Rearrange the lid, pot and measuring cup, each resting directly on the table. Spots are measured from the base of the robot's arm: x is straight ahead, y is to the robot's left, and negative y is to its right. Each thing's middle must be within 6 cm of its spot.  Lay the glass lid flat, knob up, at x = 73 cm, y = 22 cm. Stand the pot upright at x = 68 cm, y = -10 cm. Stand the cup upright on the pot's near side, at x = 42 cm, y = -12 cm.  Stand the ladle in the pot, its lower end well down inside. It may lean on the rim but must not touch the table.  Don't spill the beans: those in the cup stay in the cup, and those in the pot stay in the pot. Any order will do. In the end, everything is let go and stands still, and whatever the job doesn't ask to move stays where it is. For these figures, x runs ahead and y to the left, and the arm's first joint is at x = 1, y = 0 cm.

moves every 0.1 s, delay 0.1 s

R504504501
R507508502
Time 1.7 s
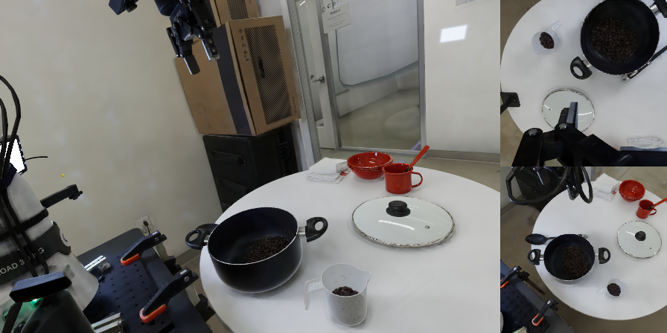C519 R478492384514599498441510580088e370410319

R518519504501500499500
R529529506
R544543507502501499500
R554554508503501499500
R563562509502501499495
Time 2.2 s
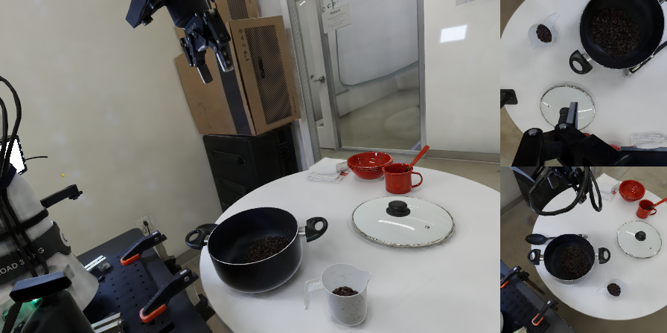C519 R485500386515599500442509581088e377409323

R567566510502500499495
R569566512502499499495
R572564514502499498500
R573564515502499498500
R573564516503500499500
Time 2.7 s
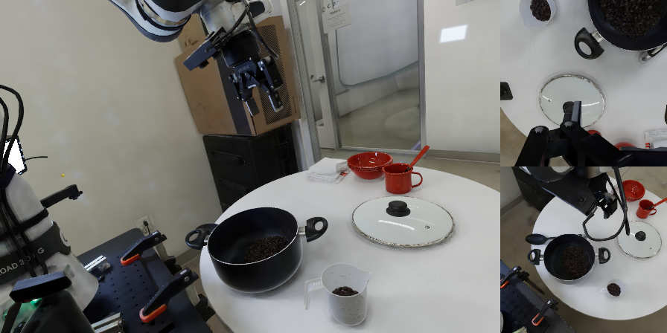C519 R506524389518598504443507582082e401407337

R574565517503500499500
R575565517504500499500
R576566517504500498495
R576566517504499498495
R576567519504499498495
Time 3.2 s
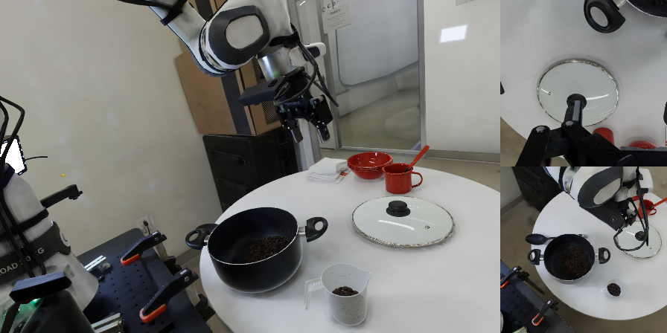C519 R528547393519598507445505583078e428417351

R575567520504499498500
R576567521505500497500
R576567522505500497500
R576567522505500497500
R576566522506500497500
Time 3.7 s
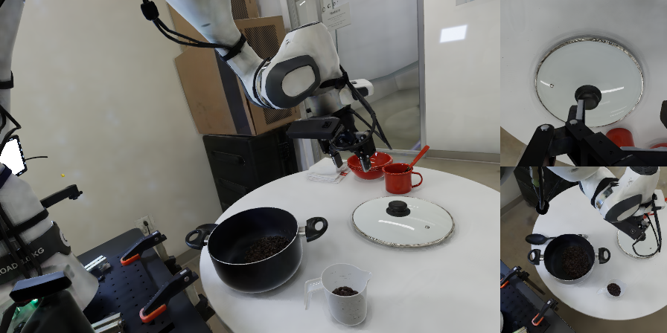C519 R550571397521597510446503584075e451438359

R569558520506499497500
R563551518505499497500
R549538515504499498500
R538526513504499499500
R525513512503499500500
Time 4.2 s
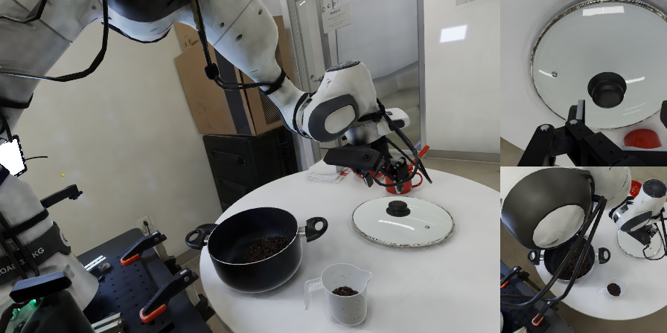C519 R569591401524596513447502585075e465462361

R517505509503499500500
R512500507
R508498505
R506498504
R504499504
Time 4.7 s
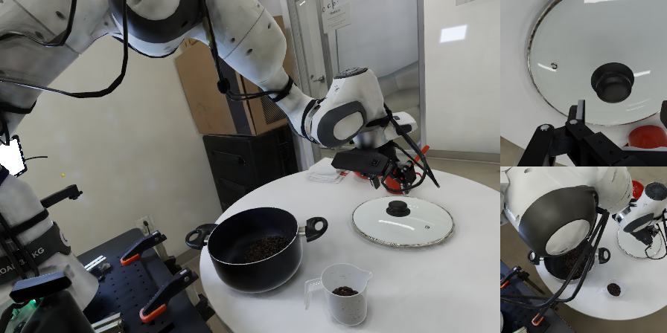C519 R573593403526596514447502585075e466468361

R504500503
R503501502
R501501501
hold
hold
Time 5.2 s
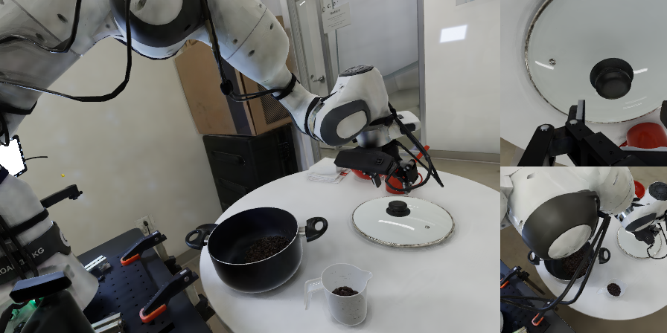C519 R575593403525596516446500584075e467469360

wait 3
R501503500
R502506501
R504516503
R507526505
R510536507
R512542508
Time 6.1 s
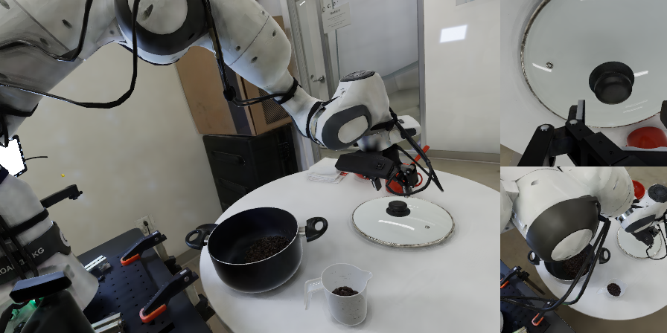C519 R575597404524596516446499584075e468473361

R512539507
R512533507
R511524507
R510517507
R508510506
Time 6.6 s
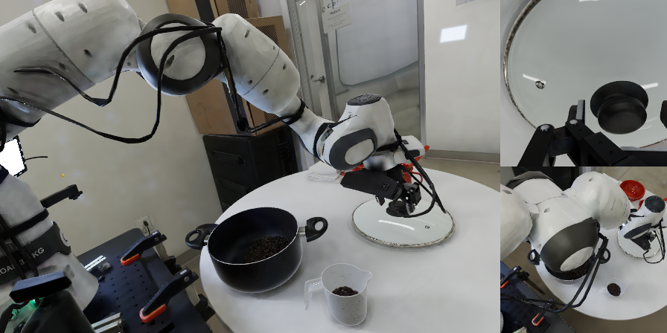C519 R577609405524596516446499584075e469486361

R506505504
R504502503499500499460
R503500503499500499460
R502500502499500500460
R500501502499500500460
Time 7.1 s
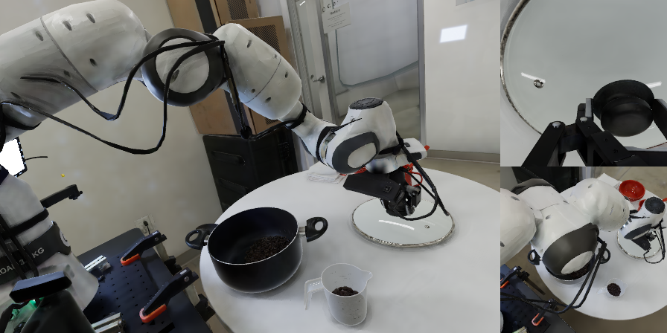C519 R579611406524595517446499584056e469490361

R498503501498500500460
R498504500498500500460
R498504500498500500460
R499504499498500500460
R499504498
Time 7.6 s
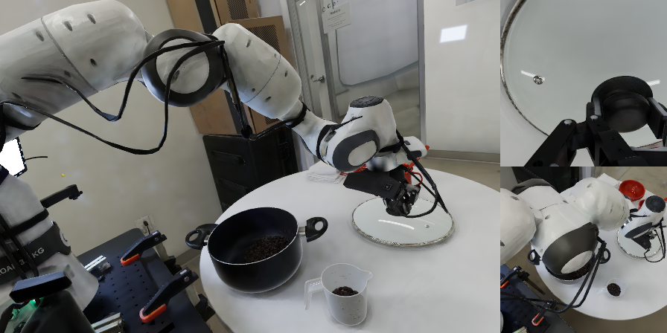C519 R579610407524596517445499584046e469490362

R499504498
R499504497
R499504497
R499501497
R499498497
R499489497
R499479497
R498470497
R499461496
R499458495
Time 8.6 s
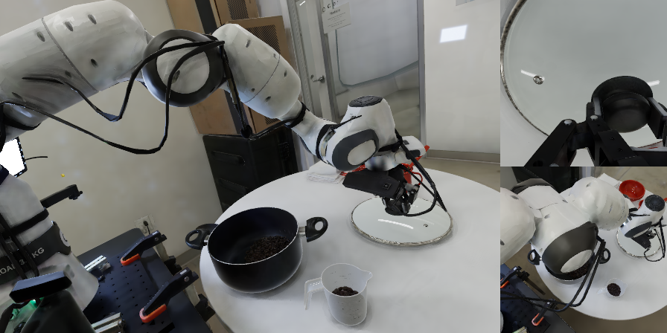C519 R579610408524596517445499583046e469490362

R500457494
R500463493
R499470493
R498475493
R498478493
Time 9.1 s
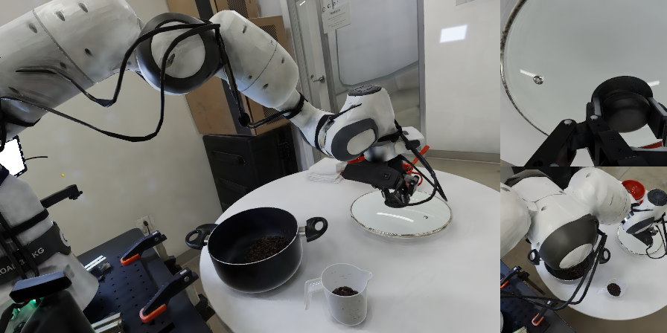C519 R579604408524596517445499583046e469485362

R499478493
R500478494
R500481496
R498487498
R497495499
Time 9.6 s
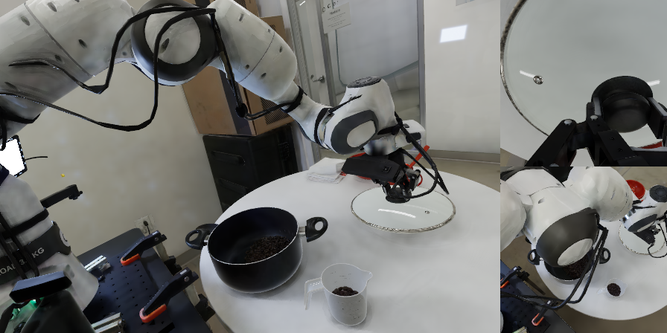C519 R579599406524596515446500584046e468481362

R497501499
R499504500
R501504501
R503502501
R504501502
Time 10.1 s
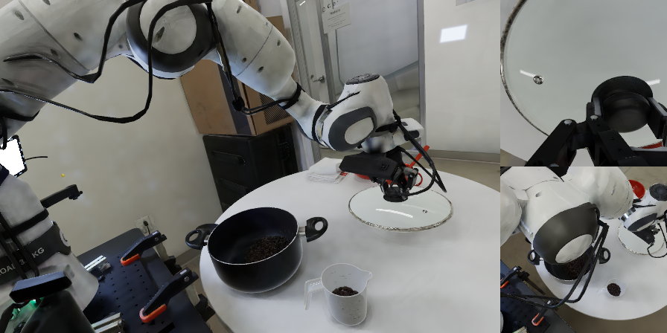C519 R578599406523596515446500584046e468478362

R505501502
R504501502
R504501502
R503502502
R503502502
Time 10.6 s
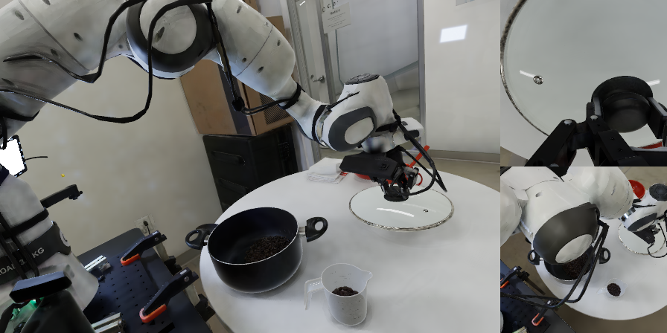C519 R578598406524596515446500584046e468478362

R503502502
R499501504
R495500506
R483498514501498500490
R471496521501496500490
R459495526500495500490
R451491527500495501490
